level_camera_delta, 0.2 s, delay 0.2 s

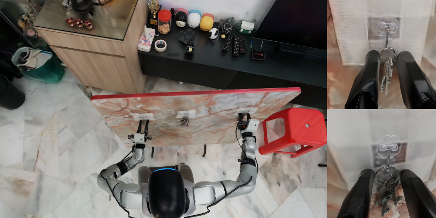R 423 971 320, 9 26 96, 100 1 -9, 27. L -101 999 296, 11 -4 99, 99 -1 -11, 17. Camera 1440, 0 94 35, 100 0 0

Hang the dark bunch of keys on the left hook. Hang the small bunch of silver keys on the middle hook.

R499494495500500500492 L499493497500500501490
